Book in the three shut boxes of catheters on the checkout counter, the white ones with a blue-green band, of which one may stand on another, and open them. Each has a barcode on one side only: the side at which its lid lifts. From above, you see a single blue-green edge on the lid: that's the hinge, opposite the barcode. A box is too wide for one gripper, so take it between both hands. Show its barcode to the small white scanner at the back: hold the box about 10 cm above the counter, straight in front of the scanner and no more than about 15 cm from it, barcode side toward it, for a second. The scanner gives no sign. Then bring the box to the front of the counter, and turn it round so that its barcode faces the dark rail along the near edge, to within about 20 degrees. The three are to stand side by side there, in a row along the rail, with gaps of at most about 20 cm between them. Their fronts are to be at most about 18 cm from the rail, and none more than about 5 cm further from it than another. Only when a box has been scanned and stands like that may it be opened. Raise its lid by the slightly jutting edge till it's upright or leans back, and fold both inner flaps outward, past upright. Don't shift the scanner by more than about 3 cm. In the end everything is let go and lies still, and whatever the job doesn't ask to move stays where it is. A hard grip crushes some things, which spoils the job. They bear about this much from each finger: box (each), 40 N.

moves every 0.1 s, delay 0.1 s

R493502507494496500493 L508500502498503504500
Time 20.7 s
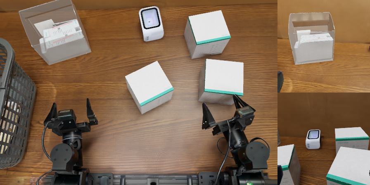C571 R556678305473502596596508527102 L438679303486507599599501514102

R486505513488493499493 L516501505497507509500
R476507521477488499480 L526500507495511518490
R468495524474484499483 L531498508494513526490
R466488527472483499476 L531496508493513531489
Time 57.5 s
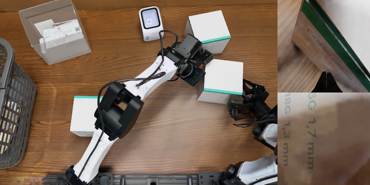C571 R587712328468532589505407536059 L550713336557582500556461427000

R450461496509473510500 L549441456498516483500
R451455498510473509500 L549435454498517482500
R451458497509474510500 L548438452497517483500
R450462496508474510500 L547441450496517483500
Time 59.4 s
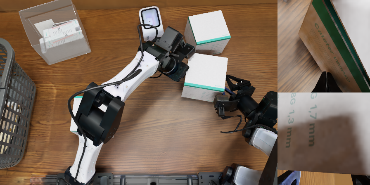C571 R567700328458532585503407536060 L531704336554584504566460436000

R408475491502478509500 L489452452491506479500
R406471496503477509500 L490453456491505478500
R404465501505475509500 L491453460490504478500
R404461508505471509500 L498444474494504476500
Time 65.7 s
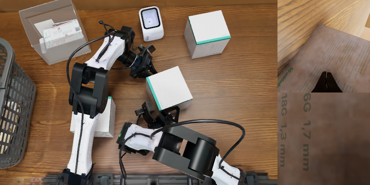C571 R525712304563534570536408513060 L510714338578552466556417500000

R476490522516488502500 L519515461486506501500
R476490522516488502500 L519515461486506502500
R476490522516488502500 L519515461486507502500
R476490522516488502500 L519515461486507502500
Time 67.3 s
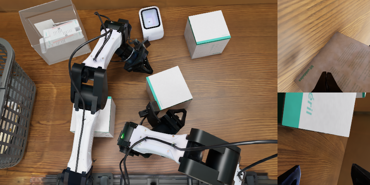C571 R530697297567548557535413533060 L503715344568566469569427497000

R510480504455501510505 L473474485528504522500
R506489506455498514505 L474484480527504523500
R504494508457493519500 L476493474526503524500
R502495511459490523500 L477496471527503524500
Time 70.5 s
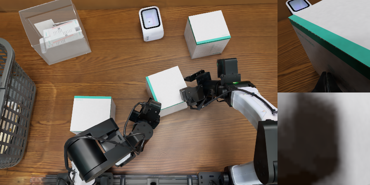C571 R536712326439573532473443577069 L502711315526530592592521467000

R450449485502482522500 L548451488504520487500
R450442485502482522500 L549444488504520485500
R450444485502482521500 L549446488504520486500
R451448484502482521500 L548451488504520486500
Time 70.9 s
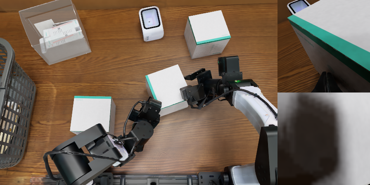C571 R536707326439573532473443578069 L502707315526531591592522466000

R451456484501482521500 L548459488504520486500
R451461484501482522500 L549464488503520486500
R451464484501482522500 L549467488503520487500
R451465484501483522500 L549467487503520487500
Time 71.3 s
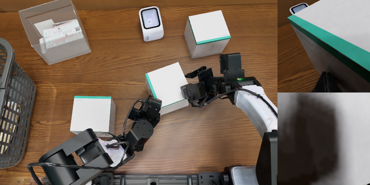C571 R536704326439573532472443577069 L502704315526531592592522467000

R451465483501483522500 L549467487503520487500
R451465482500482521500 L549467487503520486500
R451465482500482521500 L549467487503520486500
R451465483501483522500 L549467487503520486500
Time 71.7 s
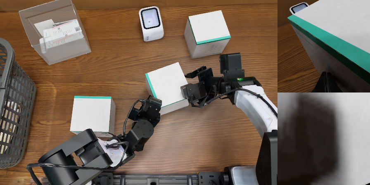C571 R536704326439573532472443577069 L502704315526531592592522467000

R460470477497491521500 L553471479500530485500
R468475469492500520500 L557475472496540483500
R477474464492510519500 L564472465494551479500
R482474462493516519500 L568471457493559478500
R483473464496518519500 L572468457493561478500
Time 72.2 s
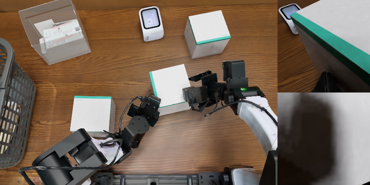C571 R540702321446573541485443581069 L504703316540532586588513454000

R482473468498519518500 L574466456493562478500
R485475473499522517500 L572467453492562479500
R488476477501524516500 L570470449492563481500
R490478479501526516500 L568475443490564482500
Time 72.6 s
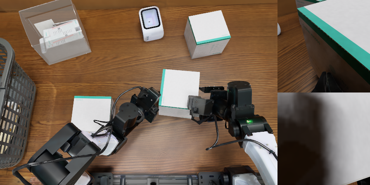C571 R546699312462572558513442580069 L511701318566532568572497431000

R493479481502529516500 L565479438488565484500
R494478484503532517500 L562480435486565485500
R497475488505535518500 L559479432485564485500
R496467492508537521500 L556478430483562485500
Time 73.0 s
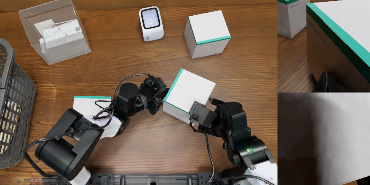C571 R551699302485572568541442570069 L521701320586532539546481413000

R496460496512539522500 L553477429481560485500
R495463499513539521500 L551477426479558486500
R495464502514540520500 L550474424476556486500
R494462506517539518500 L548472425473552488500
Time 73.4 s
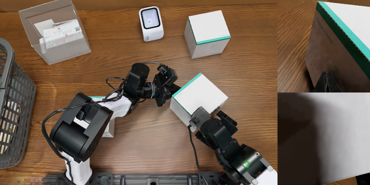C571 R554699293508572569563443553069 L533702321595532506518462409000

R494464507518538516500 L547472426471549489500
R493465510520534514500 L545471428468545491500
R491464513523531513500 L543470431466541492500
R489465517524526511500 L540471434465536495500
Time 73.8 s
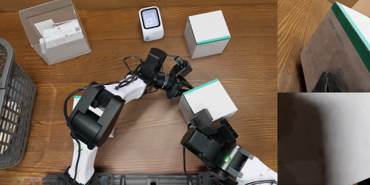C571 R558700287530573561575442533069 L544702320592532477501439420000

R487466519525523509500 L539472437464531497500
R487468521524519507500 L537475440464527499500
R487471521523516506500 L537479441463524502500
R490481521521512503500 L534488442464520504500
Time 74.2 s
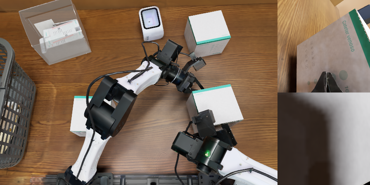C571 R559700284544573553579441515069 L552702319585531458500419441000

R494491520520509499500 L532497444465517506500
R493495523520504498500 L525503445470515504500
R493498525520500497500 L522505446476514500500
R492497527520497497500 L516509445480513498500
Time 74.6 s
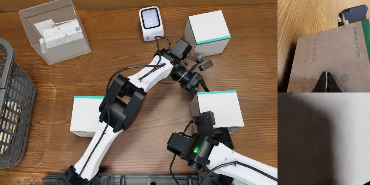C571 R560705282550573546580441506069 L556707317579531448509409460000

R492495528521496496500 L512512442480512498500
R492493528520496496500 L512512443482512498500
R491491528520496497500 L512514443483511499500
R489486529521496498500 L512511445484511500500
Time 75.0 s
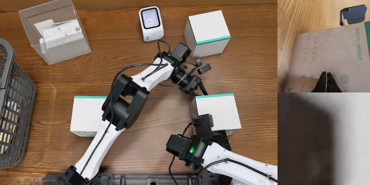C571 R560711281551573545580441506069 L556712316579529446509408463000

R489483529520496498500 L511511444484511501500
R489482529520495498500 L511510444484511502500
R489482529520495499500 L511511444484511502500
R489482529520495499500 L511510444484511502500
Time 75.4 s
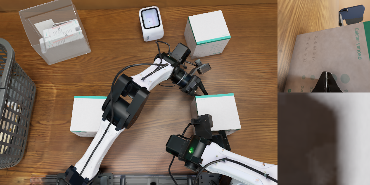C571 R560711281551573545580440506069 L556713317580528446508407463000

R489482529520495499500 L511510444484511502500
R489481529520495498500 L511510444484511502500
R489481529520495498500 L511510444484511502500
R489481529520496498500 L511511444484511502500
R491487522515497499500 L508511456487508503500
R493494515510497500500 L504512468490506503500
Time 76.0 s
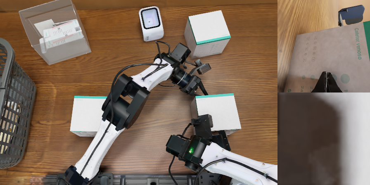C571 R560712281551573545580440506069 L556713317580528446507407463000

R494499507507500502500 L503508484494503503500
R496504499504503504500 L502503499498500502500
R496501488504503504500 L500502512494498505500
R495499477503501504500 L498499525489496508500
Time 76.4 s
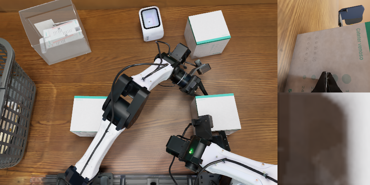C571 R560712280550574545581442505069 L557713317579528446509407466000

R498482483500502502500 L498492521491497506500
R501467494498503501500 L496486515495498502500
R495449502493512508500 L498475506
R490439505488520514500 L501468502500500499500
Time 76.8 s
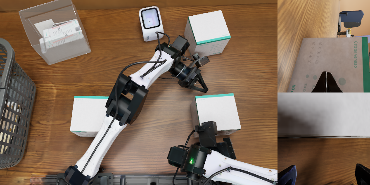C571 R563706274554574541580440505069 L556710323579528446517405475000

R493450512488527516500 L501471502504500498514
R497466517489530516500 L500474501506500499506
R503479523489532516493 L498471505511500499500
R505485528489532516493 L498465509517501498500
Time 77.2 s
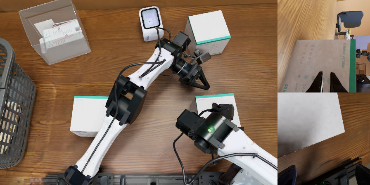C571 R564690278550586514586453479067 L556707324579529446517405473005

R507489535492530520492 L496461514525501497506
R508492540494529523495 L495462519530501497506
R509496548499525528490 L492466523537501499510
R510499555503522532492 L491465527543501499507
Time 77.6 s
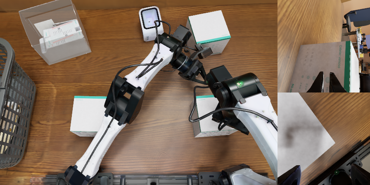C571 R569686288532594489578467447056 L555702328578539452517412456008

R510501558508515534490 L490465529548502500510
R509501560513510534493 L488468528548502502507
R507501560517503532489 L486477527547502505510
R506501561520499530492 L484484526546501507507
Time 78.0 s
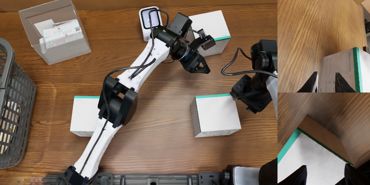C571 R577687305498600494568497427042 L554694338579555473513441420021

R505500561523495527489 L483488526546501509510
R505499561525492525493 L483486526546501510507
R504498561527489523490 L483484526547500512510
R503498562529487521493 L483484525547499513508
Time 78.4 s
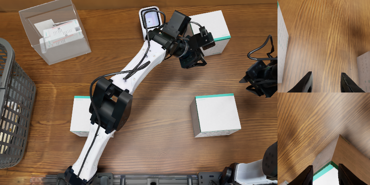C571 R582689322473595517564531430028 L551693348576565501514485402034

R502498564531484519489 L482484525546498514510
R501496564532482518492 L484485523545498516507
R500496567533480517491 L485486522544496517510
R498496568534479515494 L485486522543494518507
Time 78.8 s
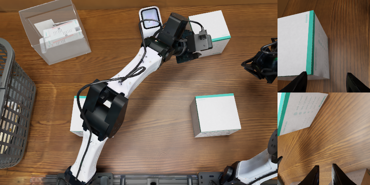C571 R585691341454580539563560451014 L547691359570563534515534407047

R496497573535478514494 L482485525542491520510
R494497575536477514500 L479484528541489520507
R494499579534477513494 L478482531538486520506
R492500581531477512500 L477484532535484521500
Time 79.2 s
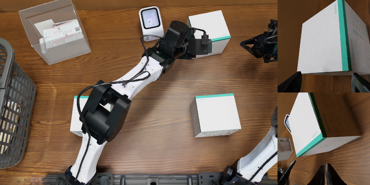C571 R587693365437557552561579487002 L544689369559548565513574434059

R492499568523482508500 L480491526525485518500
R486499553515486506500 L483507519515487516500
R485496531510490503500 L490516509506491512500
R488497517508493502500 L495510503503494508500
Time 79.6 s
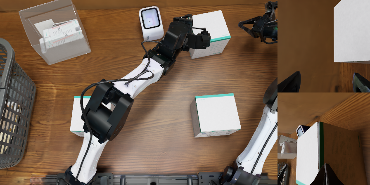C571 R588694386426543551555583510000 L539684379544534583508590458061

R491499507505496502500 L498498500503496503500
R493502505504497501500 L501495498502498501500
R493504504503497501500 L502496497
R493505504502497502500 L502497497
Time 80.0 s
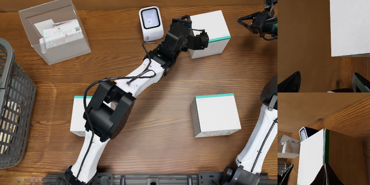C571 R587692388424541551554583514000 L538686380540534585506592460061

R493505504502497501500 L503497497
R494505503 L503497497
R496502501 L502497498
R499498501 L500497499
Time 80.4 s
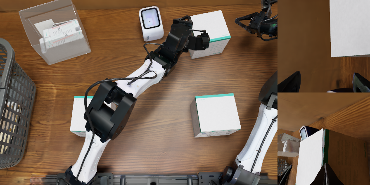C571 R585694388423539550553583517000 L539686379539534585505592461061

R501498501 L499497500
R501499500 L499497500
L499497500
R501502499 L499497500
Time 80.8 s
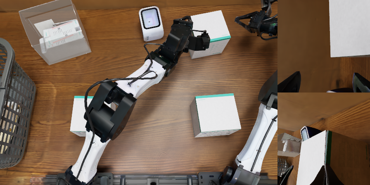C571 R585693389423539550553583518000 L539686379539535585505592460061

R501502499 L500497500
R501502499 L500497500
R501502500 L500497500
L500497500
L500497500
L500497500
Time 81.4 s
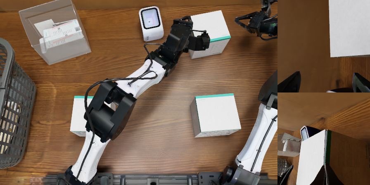C571 R585694389422539550553583518000 L539686379539535585505592460061

L500497500
L500497500
L499497500
L499497500
L499497500
R505513497498501501500 L493518497499499501500
R509527495496502502500 L486538495497498503500
R512539494496503502500 L481556494496497504500
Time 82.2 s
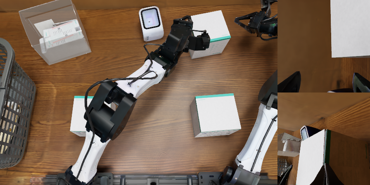C571 R585694389422539550553583518000 L539687379539533586506592461061

R514546494496503502500 L479566496495497504500
R509546493496503502500 L482570500496498503500
R501544494496501501500 L484582501494498504500
R491538493496499501500 L497579501494499504500
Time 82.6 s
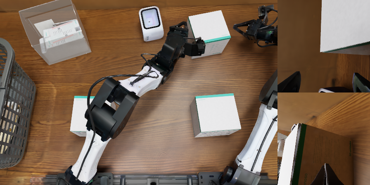C571 R587706388423539551553583517000 L536695378539530587509593464061

R486534494496498501500 L510566501496501503500
R483521493500498498500 L517545502
R478509494503498495500 L522527503499500500500
R475500493504497494500 L524518501
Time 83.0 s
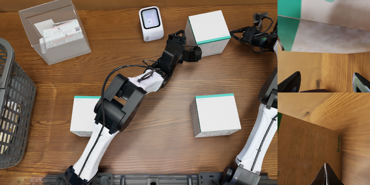C571 R585716387423539550553583517000 L538709380539532587508592463061

R477483496507498493500 L522521499497500501500
R474466500509495497500 L527526489495506501500
R468462500507493502500 L533526479495512500500
R454464496505488508500 L550520466496520497500
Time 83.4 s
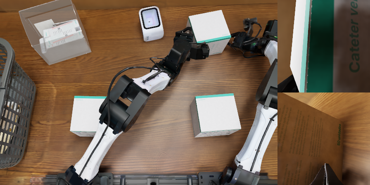C571 R579720385423541549556580520000 L543706381539530587509593464061

R439464491505484512500 L568514454496527495500
R440449495508484512500 L567497456498526494500
R441435497510483512500 L567480458500526493500
R441428497510483512500 L567471459501526492500
R441420497512483512500 L567462459501526492500
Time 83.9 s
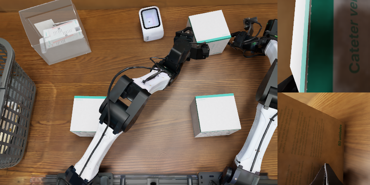C571 R580720385423542549556580519000 L543706381539530587509593464061

R441420497512484512500 L567460459501526491500
R441418496512484512500 L567459459501526491500
R441424496512484512500 L567465459502526491500
R441431495511484513500 L567472458501525491500
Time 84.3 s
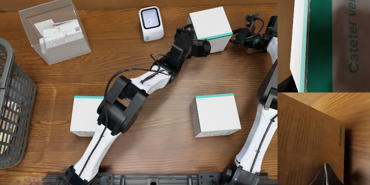C571 R580715386424542549557580520000 L544701381539531587508593463061

R441437495510483513500 L567478458501525491500
R440439494509483513500 L566479458501525491500
R440439495511483513500 L566480458501525492500
R440441494511483513500 L566481458500526492500
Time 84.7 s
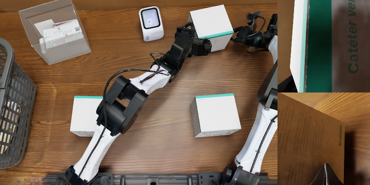C571 R580713386424543549557580520000 L544699381539530587509593464061

R440442494510483514500 L566482458500526492500
R440442494511483514500 L566482458501525492500
R439459491508483515500 L566498457499525493500
R438477486504484516500 L564514456497525494500
R438483486504484516500 L564522456497525494500
R437489484501484516500 L563530455496525495500
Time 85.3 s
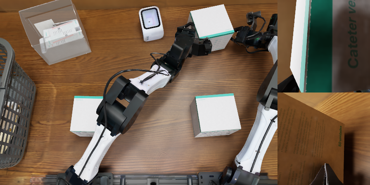C571 R580714386424542550558579522000 L544698381540529587510593465061

R438488485501484516500 L562541454495525496500
R439490487502484516500 L560553453492525499500
R439492487501484516500 L559561451490525501500
R439492486500484515500 L558563451489525501500
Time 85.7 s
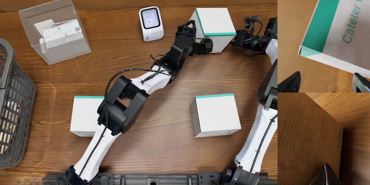C571 R579718385424543549558579520000 L545697382541523588513594469061

R446486489502486514500 L551555455490522502500
R452485491503487513500 L543553459489520502500
R463491494503490510500 L530553467489514504500
R475496496503493507500 L516553476488509506500
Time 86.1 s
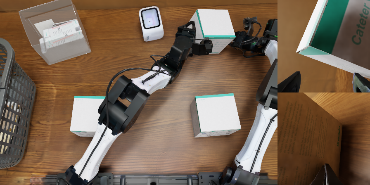C571 R579720385424543549558579520000 L545698382541523588513594469061

R493496502504497504500 L500553483488504507500
R510496506503502501500 L486547491490500506500
R508490507501501502500 L490539494494500504500
R505485506500500503500 L493532498497501503500
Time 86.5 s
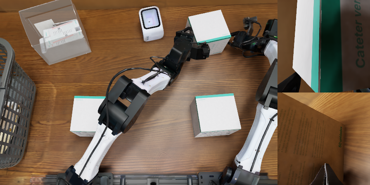C571 R579719386424541550557579523000 L543705380539531587508593463061

R502482504500499503500 L496533498498501503500
R501483501 L496540497497501504500
R501489500 L495542496496501504500
R501493499 L495543495495501505500
